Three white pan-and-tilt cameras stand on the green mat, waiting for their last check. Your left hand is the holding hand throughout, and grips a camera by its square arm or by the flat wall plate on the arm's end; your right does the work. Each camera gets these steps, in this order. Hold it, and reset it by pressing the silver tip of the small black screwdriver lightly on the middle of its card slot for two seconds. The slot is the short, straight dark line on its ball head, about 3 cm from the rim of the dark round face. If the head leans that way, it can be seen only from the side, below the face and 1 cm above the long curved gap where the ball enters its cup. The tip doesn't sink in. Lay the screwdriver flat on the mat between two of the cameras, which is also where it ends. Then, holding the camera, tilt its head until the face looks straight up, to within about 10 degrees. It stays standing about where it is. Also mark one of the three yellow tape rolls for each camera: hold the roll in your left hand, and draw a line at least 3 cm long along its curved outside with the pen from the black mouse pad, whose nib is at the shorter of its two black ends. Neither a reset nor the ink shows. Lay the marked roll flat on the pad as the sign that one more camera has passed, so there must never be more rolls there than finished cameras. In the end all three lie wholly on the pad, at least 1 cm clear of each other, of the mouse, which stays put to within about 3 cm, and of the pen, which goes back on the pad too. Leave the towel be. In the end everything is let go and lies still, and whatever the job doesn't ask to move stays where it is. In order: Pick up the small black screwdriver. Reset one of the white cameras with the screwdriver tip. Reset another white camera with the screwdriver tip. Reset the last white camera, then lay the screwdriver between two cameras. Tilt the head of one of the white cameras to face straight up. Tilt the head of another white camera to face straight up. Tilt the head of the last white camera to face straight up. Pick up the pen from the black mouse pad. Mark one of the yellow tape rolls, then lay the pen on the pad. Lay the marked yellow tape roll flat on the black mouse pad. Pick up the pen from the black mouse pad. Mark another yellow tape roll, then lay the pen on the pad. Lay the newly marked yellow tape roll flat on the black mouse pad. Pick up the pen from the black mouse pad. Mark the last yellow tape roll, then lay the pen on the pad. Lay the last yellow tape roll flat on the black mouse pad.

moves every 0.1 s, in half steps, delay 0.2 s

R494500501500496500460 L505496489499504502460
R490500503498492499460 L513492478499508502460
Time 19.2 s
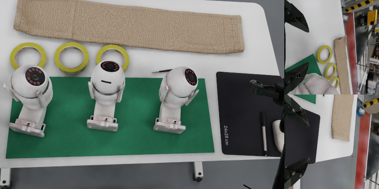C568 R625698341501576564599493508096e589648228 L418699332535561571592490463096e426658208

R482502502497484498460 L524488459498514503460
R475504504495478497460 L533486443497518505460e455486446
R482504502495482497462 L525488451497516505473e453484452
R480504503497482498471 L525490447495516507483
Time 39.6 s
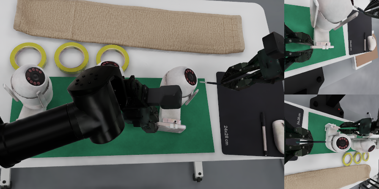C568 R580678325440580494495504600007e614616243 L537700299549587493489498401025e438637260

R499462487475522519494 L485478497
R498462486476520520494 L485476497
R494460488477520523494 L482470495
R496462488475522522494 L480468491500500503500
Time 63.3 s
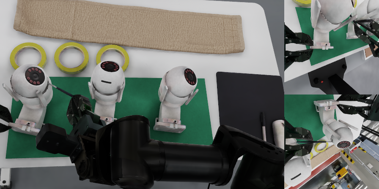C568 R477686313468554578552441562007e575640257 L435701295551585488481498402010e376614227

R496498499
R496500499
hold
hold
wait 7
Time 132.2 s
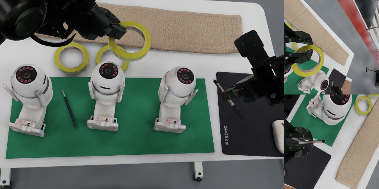C568 R587690319490597523589498546009e622595242 L507657352552576539560500420016e421613272

R528534454500520500492
R539546437496524499492
R524532456497514500492
R523536465497512500492
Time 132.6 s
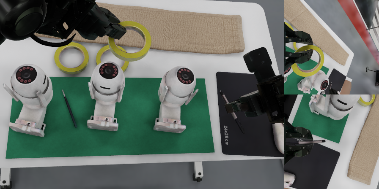C568 R592696311492597525594499534009e625594235 L507657352552576539560500420016e421613272

R518540471500512500492
R522546462496512499492
R514530473497508500492
R510526485
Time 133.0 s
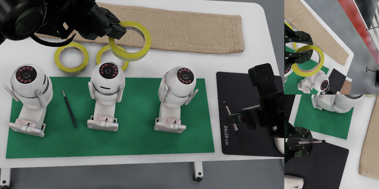C568 R595703305493597525597500526009e627594231 L507657352552576539560500420016e421613272

R509526491
R506528492
R503522495
R503520495498502499492
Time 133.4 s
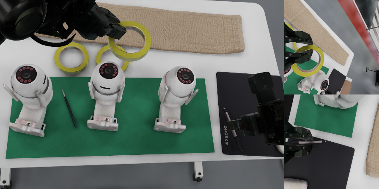C568 R596707304494597525597500524009e627594230 L507657352552576539560500420016e421613272

R505514496
R502514497
R504516498
R502518497
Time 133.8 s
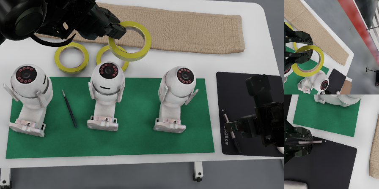C568 R597710303494597524597500523009e626596231 L507657352552576539560500420016e421613272

R502512497
R502506497
R502504497
R502504497
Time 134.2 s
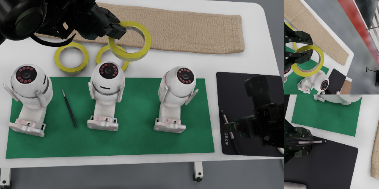C568 R597712303494597524597500523009e626596231 L507657352552576539560500420016e421613272

R502504497
R502504497
R501504498
R501504498
R502502497500500500514
R502502497500500500510
R501502496500500500508
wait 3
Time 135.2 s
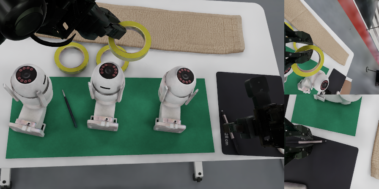C568 R597712303494597525597500523017e626596231 L507657352552576539560500420016e421613272

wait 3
R500498500
hold
R500480500
R502464501
R496438517
R487422525504498501500
R468414539508494503517
